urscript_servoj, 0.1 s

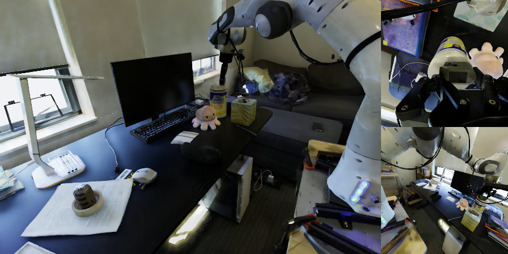R joints -17 50 -33 -69 33 120 -69, 634 -482 233, 17 -6 -98, -30 95 -11, 61. Camera 154 598 499, 51 -74 -44, -84 -54 -5
servoj([-0.2953, 0.8675, -0.5777, -1.1979, 0.5756, 2.0910, -1.2101])
rq_move(78)

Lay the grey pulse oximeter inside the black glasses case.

servoj([-0.3008, 0.8751, -0.5761, -1.1830, 0.5759, 2.0850, -1.2078])
rq_move(196)
